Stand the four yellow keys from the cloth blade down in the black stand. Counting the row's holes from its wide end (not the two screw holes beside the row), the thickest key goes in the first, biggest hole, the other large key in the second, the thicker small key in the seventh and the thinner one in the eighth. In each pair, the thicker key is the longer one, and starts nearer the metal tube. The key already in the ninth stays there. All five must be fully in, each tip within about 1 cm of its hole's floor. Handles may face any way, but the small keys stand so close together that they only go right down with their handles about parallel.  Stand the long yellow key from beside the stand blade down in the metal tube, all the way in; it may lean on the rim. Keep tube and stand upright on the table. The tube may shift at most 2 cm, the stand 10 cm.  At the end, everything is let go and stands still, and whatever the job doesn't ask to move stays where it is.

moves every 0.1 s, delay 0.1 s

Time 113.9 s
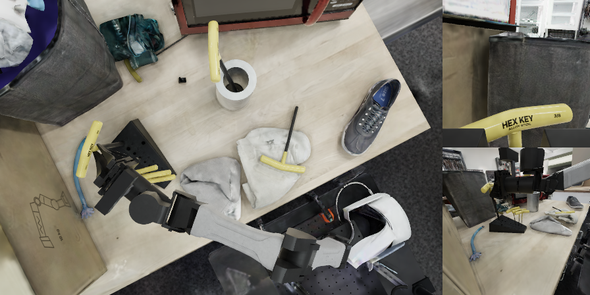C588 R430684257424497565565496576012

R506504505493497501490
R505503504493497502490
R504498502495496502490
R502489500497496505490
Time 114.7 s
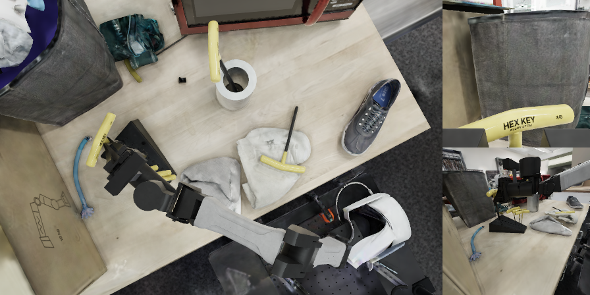C588 R433691260425504566566505575012

R499492496500495504490
R499495496500495503490
R499498496500495502490
R499499496500496502490
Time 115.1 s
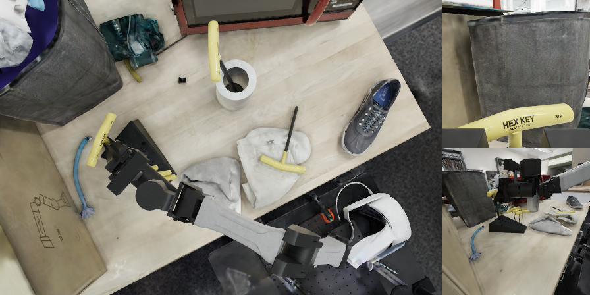C588 R433691260425502566566506575012

R498501496500496501490
R498504496500496501490
R499505496500496500490
R499508496500496500490
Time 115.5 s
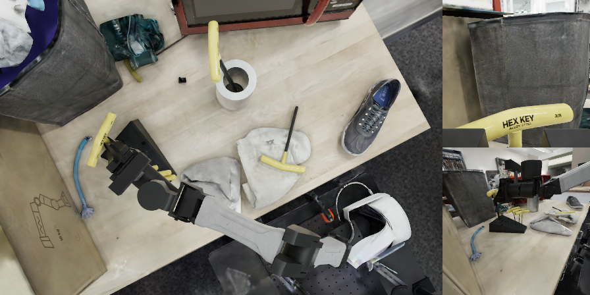C588 R433691260425500566566507575012

R498511496499496499490
R498512496499496498490
R498512496499496497490
R498512497499496497490
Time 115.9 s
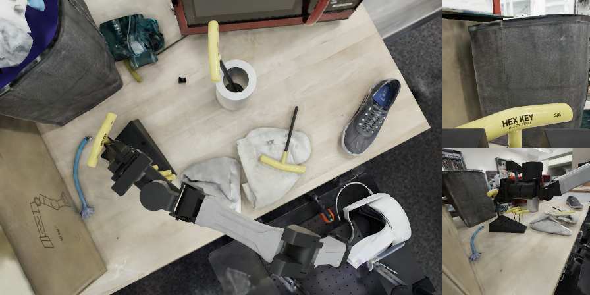C588 R433691260425498566566508575012

R498509496499496497490
R498506497498496497490
R498503497498496497490
R498503496498496497490
R498503496499496497490
R498503496499496497490
R498503497499496497490
R498503497499496497490
R498503496498496497490
R498503496499496497490
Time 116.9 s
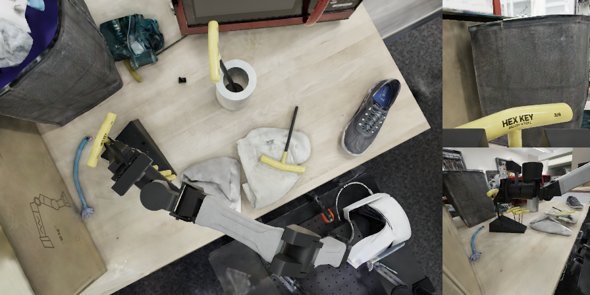C588 R433691260424498565565508575012

R499503497499497497490
R499503497499497497490
R499503496499498497490
R499502497499498497514
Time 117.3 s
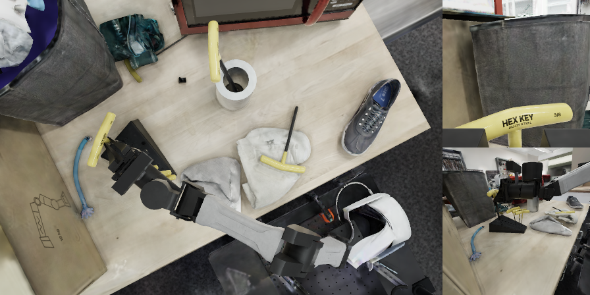C588 R433691260424498565565508576012

R499500497499498497500
R499500496499498497515
R498487498
R497475500504499507500
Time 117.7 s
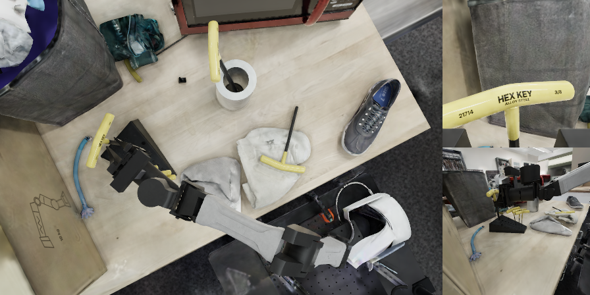C588 R434698259423509564564505577026

R496470501505500509500
R496467501505500511500
R502460497503500508500
R508455492500500505500
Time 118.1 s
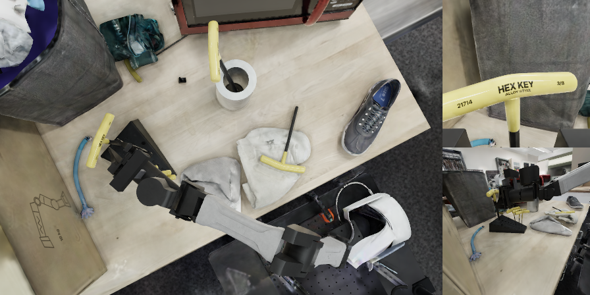C588 R434700259423512563564504577026

R520445483496500499500
R530432477493501496500
R525432481496501500507
R529435482499497498507
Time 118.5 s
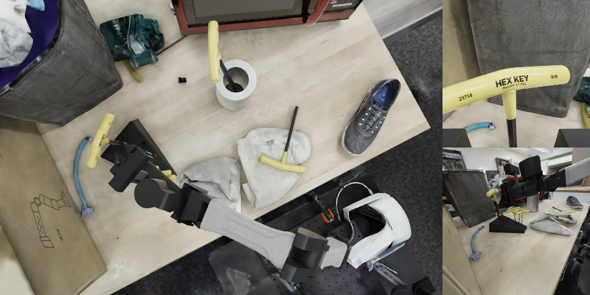C588 R440694255425525561564504576029

R535450484500493494505
R531466489501494493500
R533474493504489491500
R538479500508486490500
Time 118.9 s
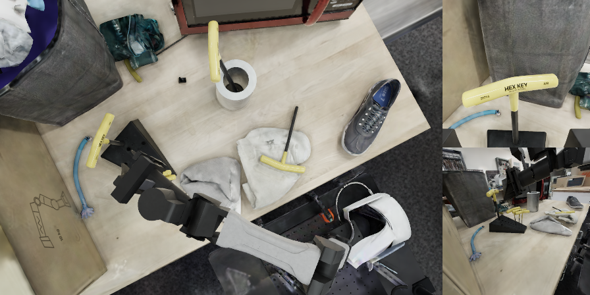C588 R448689249425535556561502579034

R544483503510482487500
R547486502511480486500
R544487499512478486500
R542489496512477486500
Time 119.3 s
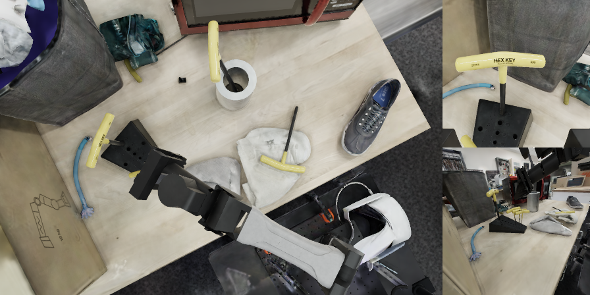C588 R464690251425548545546490588034

R541491495512476485500
R542492497512476485500
R543493498513476485500
R544494498513476485500
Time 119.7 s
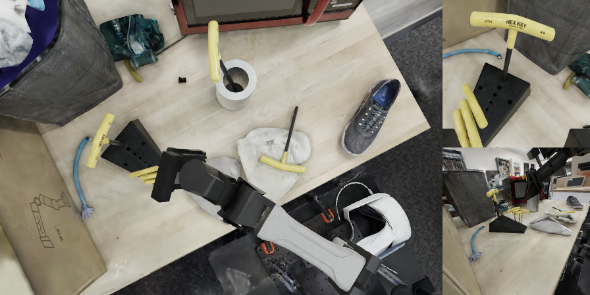C588 R475692251426559533527481594034

R544495497513475485500
R544495498512475485500
R544495499512475485500
R543494500513475486500
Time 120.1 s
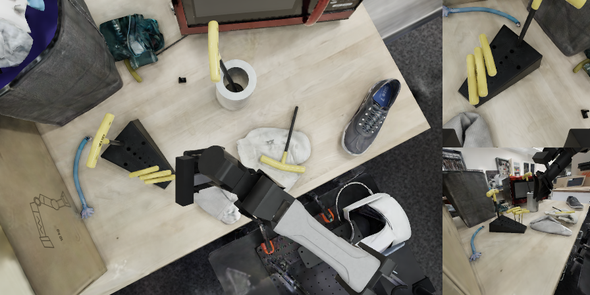C588 R492697250435574519499475597034

R542490500514475487500
R541486501515475488500
R540485503515475488500
R540486505515475488500
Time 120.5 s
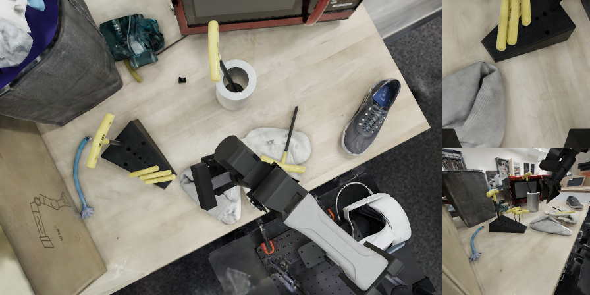C588 R505700249447584509477475594034

R540487506515474488500
R540487508515474488500
R541488509516475488500
R542490510516475487500
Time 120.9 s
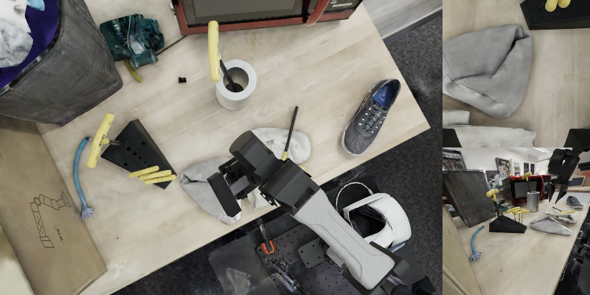C588 R519702248461592500450479584034

R544494511517475486500
R545498511516475484500
R542499512516477484500
R536497514515479486500
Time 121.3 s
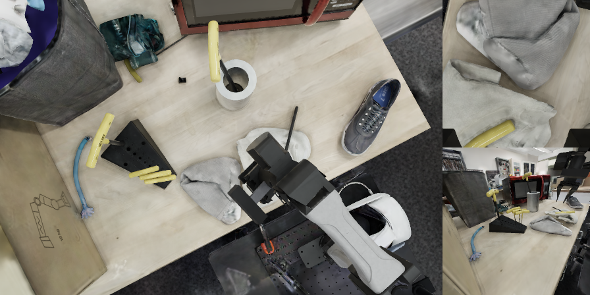C588 R531704248475597498432484572034

R530495515515481489500
R519492516514486494500
R515492516513488496500
R512491516513489497500
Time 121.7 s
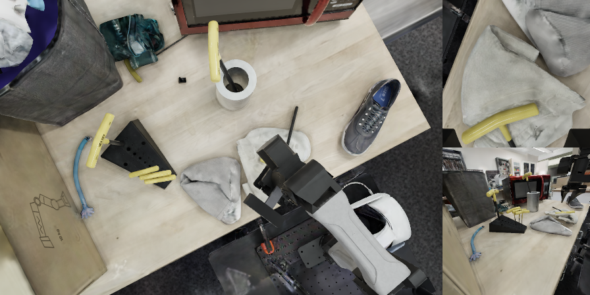C588 R541705248488599499420491559034

R512492515512490497500
R511492515512491497500
R509491515512492498500
R509491515512492498500
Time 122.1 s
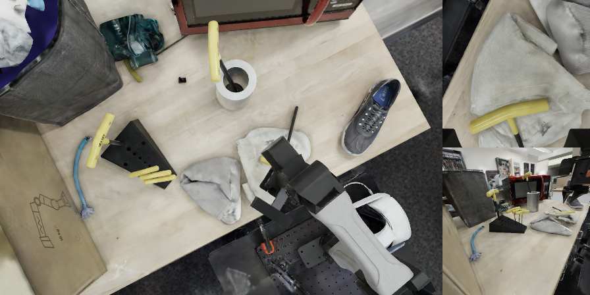C588 R545706248493600500416494554034

R509491515511492498500
R508491515511493499500
R505491514511494500500
R502491514510495501500
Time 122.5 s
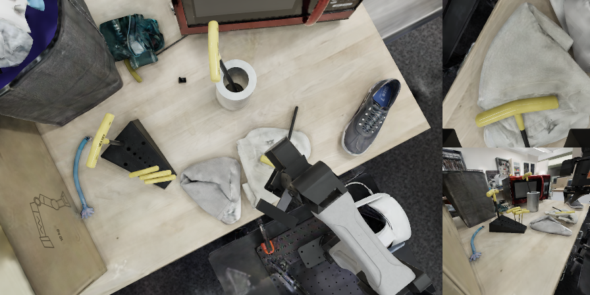C588 R547707248496600501413497550034

R499490514510496502500
R498489515510497502500
R498489515510497502500
R498489515510497502500
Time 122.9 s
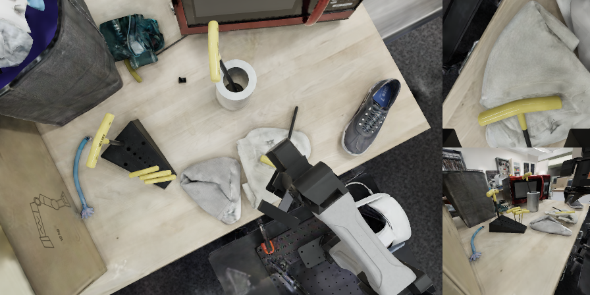C588 R548707248497600501413497548034

R497490514509498503500
R496492512508499503500
R495495511506499503500
R495498508504499502500
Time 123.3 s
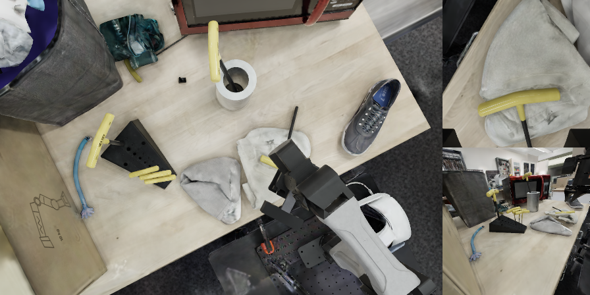C588 R548704250497600507412494546034

R496500505
R498501502
hold
R500502499
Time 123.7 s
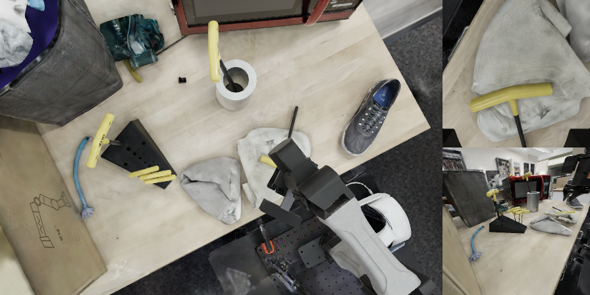C588 R547704252495599510411491545034

R501502498
R501502498
R501502498
R500501498
hold
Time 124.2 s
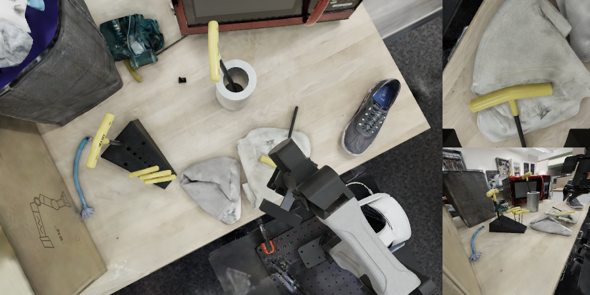C588 R547704252495599510411491546034

hold
R500512500496502499500
R499523502493503497500
R498534504491504496500
R496539507490504496500
R495537507491504497500
R494530506494504499500
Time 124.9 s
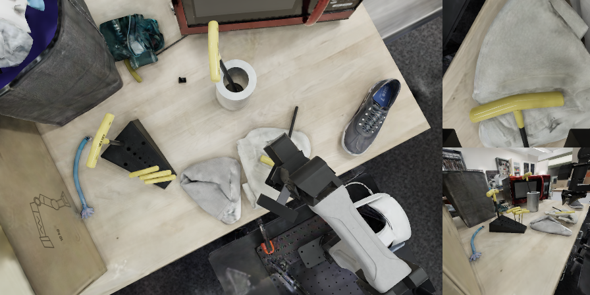C588 R548712252500600503412499547034

R494525504496504500500
R495522502496503501500
R495518502496503501500
R495517502497503501500
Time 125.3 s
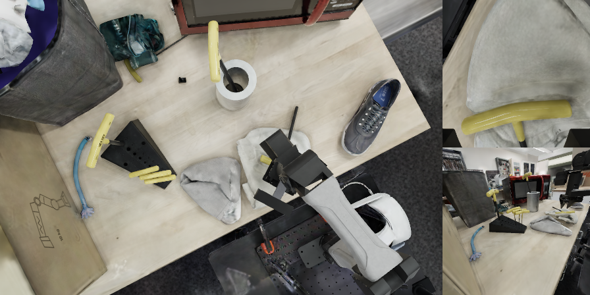C588 R548717253502600500412502548034

R494517501497503501500
R495518500497503501500
R495518500497503501500
R494518501497503502500
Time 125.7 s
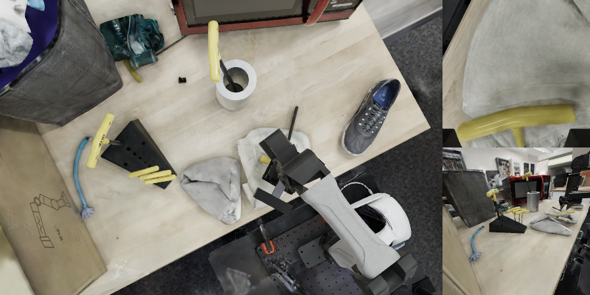C588 R548720253502600500412502548034

R494516501497503502500
R494513501497503502500
R495511500497503501500
R496510500497503501500
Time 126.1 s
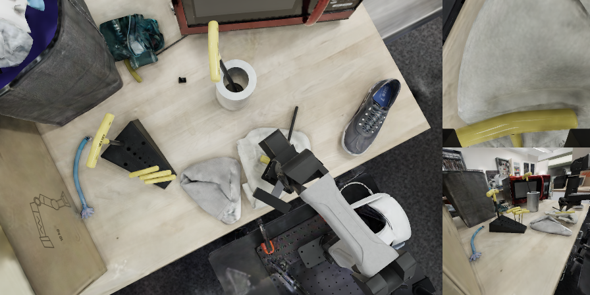C588 R548722254502600501412501548034

R496511499497502501500
R497509499497502501500
R497507499
R497506499
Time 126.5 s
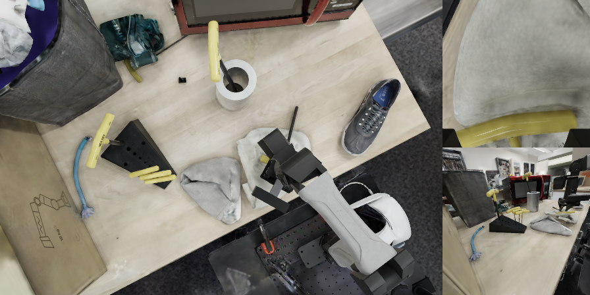C588 R547723254502600500413502550034

R497506499
R497505499
R497505499498500501465
R497505499498500501465
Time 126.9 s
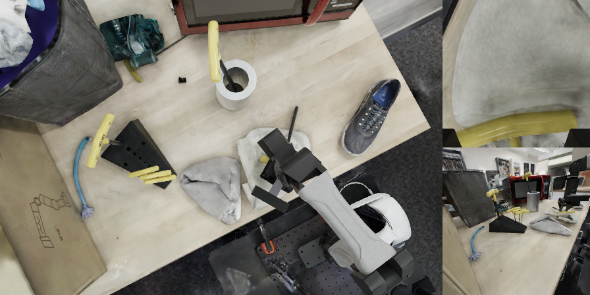C588 R548723254502600499414502551028

R495505500498499501479
R498504498498499500489
R498503499498499500489
R498503499498499500489
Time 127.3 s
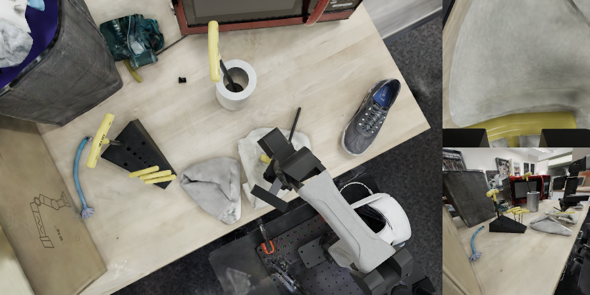C588 R547724254501600499414502551011

R498491499501499502490
R497478499504499505490
R495461499508499508490
R493445499512500512490
R482436498514505517490
R474434495515509520490
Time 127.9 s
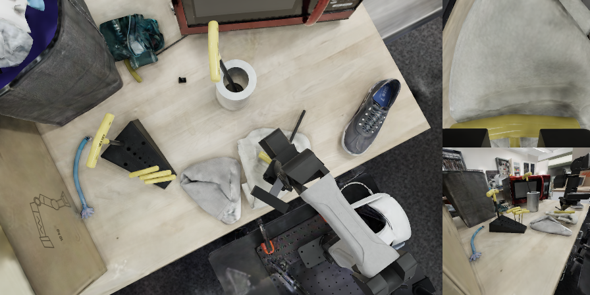C588 R546719254495600502415495552010

R467443491512512521490
R461452489510514522490
R458454492510516524490
R456451496512518526490
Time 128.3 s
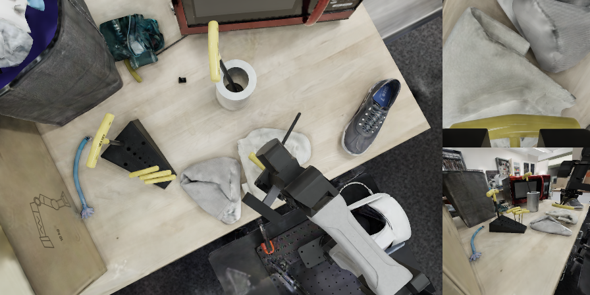C588 R536710251481598510423478560010

R455447498513519528490
R455444499514519529490
R454442501513519529490
R455442502513519530490
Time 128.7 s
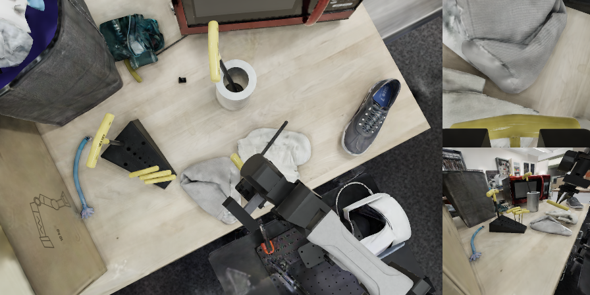C588 R523705248465592519438462569010

R467447504512515524490
R469447506511515524490
R468445507510515525490
R472446507510513522490
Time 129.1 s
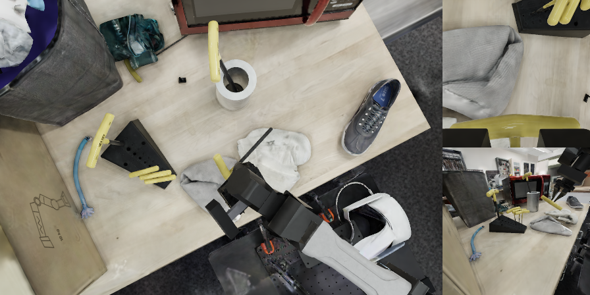C588 R512700246452584526455452575010

R466445507509512524490
R463446507507512525490
R467452508506511522490
R463454508504510523490
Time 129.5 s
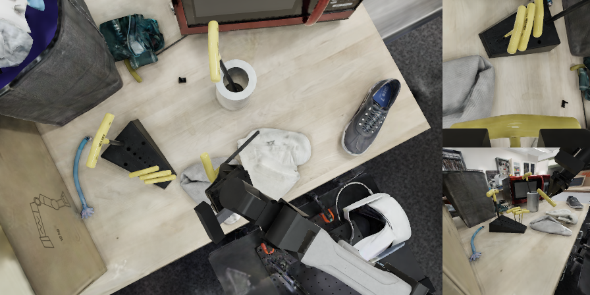C588 R501692245440573533474443578010

R461455509503510524490
R465457508503509522490
R462454507502508524490
R459451507500507525490
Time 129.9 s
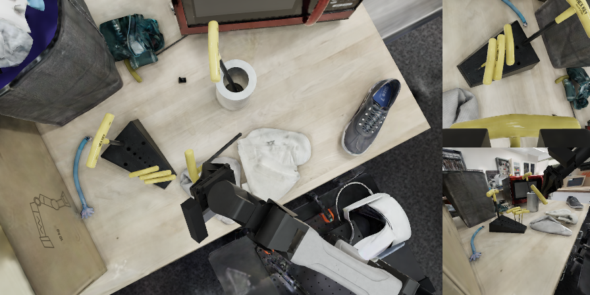C588 R491689246432565535488444582010

R463453507501506523490
R460452506500505525490
R457451503499504526490
R462453502499503524490
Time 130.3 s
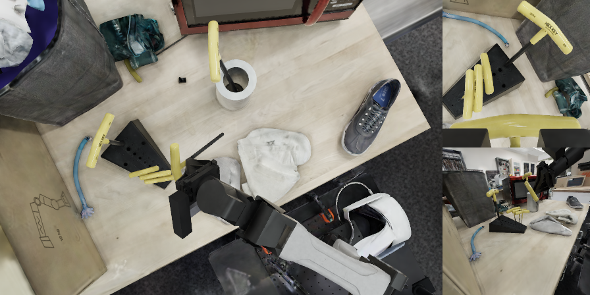C588 R482686249426556537501446584010

R458450501499503526490
R457448501498503528490
R462449501499503526490
R459447501499503527490
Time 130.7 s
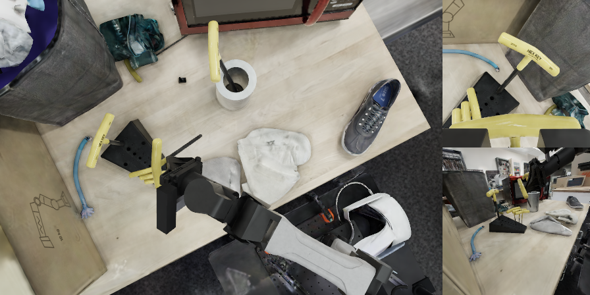C588 R469683250418543537514453587010

R458445500498503528490
R463445500500502526490
R461446499499503527490
R459447499498503528490
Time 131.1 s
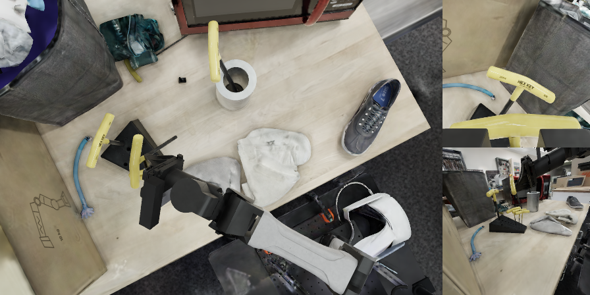C588 R458680251412531537523461589010

R466449499500503524490
R471462497501503520490
R474472496502503517490
R476479496503503515490
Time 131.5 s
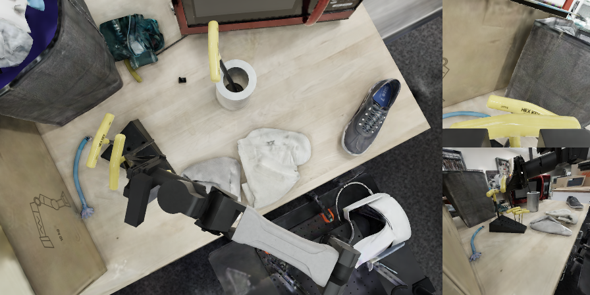C588 R448679250409522536528468591010

R480485497503504512490
R485487497503504510490
R492484500503505508490
R494485500503505507490
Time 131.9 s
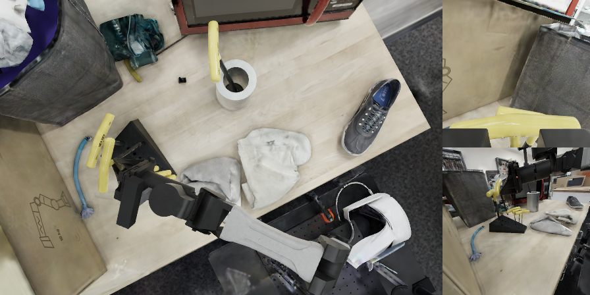C588 R441682248408517535529470591010

R495487501503504507490
R495489500503504506490
R494491499503504505490
R494491499503504505490
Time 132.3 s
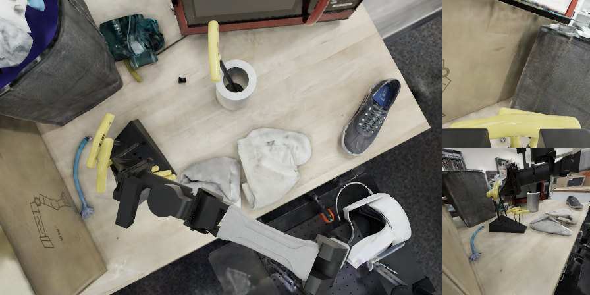C588 R439684248408515536530470591010

R495490498503504505490
R495489499503504505490
R496487500503504505490
R498485500503504505490
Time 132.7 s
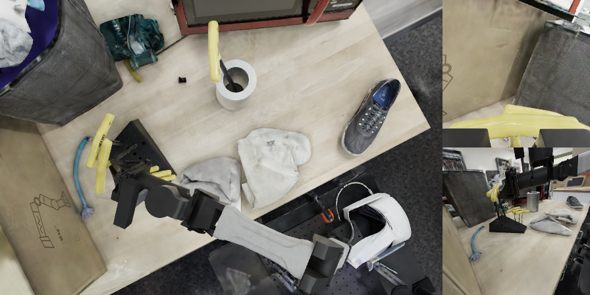C588 R438686247408515536530470591010

R499482501503504505490
R500481500503504506490
R500481500503503505490
R500481500503503505490
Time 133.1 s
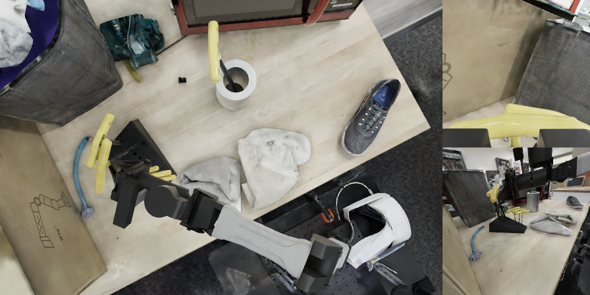C588 R438687247408515536531470590010

R500482500502503505490
R501483500502502504490
R501486501501502503490
R502488501
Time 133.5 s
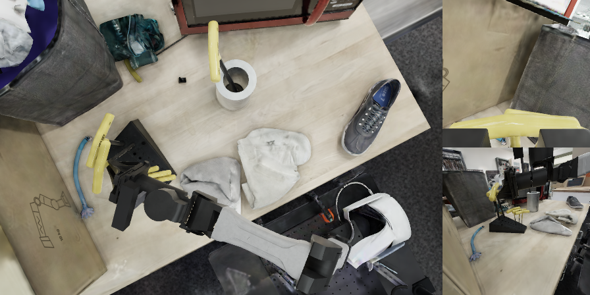C588 R437685247409512539534469589010

R502489501
R501489500
R501489499
R501490499
R501490499
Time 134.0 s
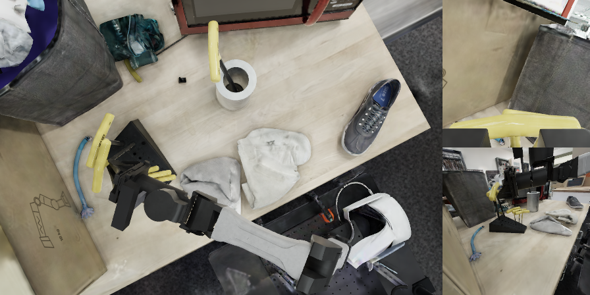C588 R437685248409512539534469589010

R501491499
R501493499
R501495499
R502498499
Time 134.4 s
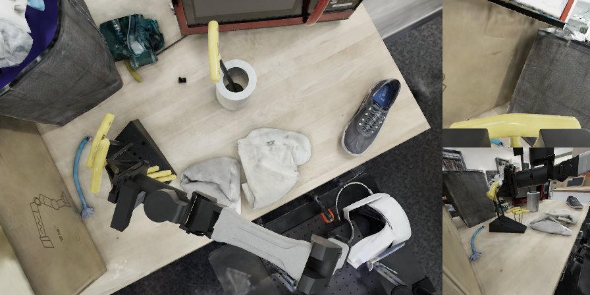C588 R437683248409511539535469589010

R502498499
R502498499
R502498499
R501498499
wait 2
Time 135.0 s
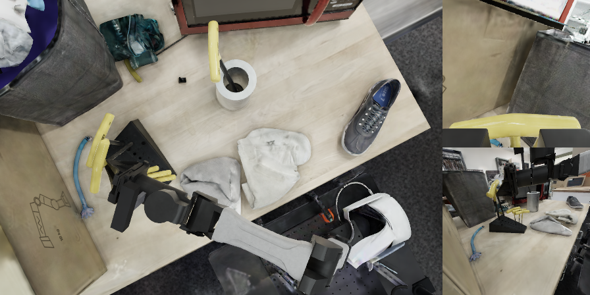C588 R437682248409510539535470589010

R500503500
R500503500
R497505497
R495508495
R493509494
R494510495
